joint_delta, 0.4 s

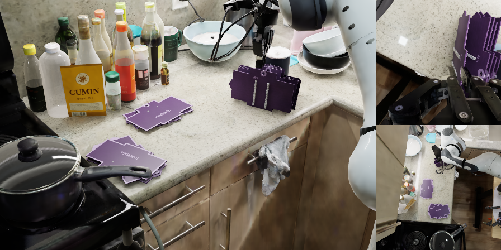R joints -16 45 -19 -69 19 108 117, 652 -332 149, -3 10 -99, 46 -88 -11, 15. Camera -243 638 764, 66 -52 -54, -62 -78 0

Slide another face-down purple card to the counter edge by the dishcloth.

R556391512326454569345499
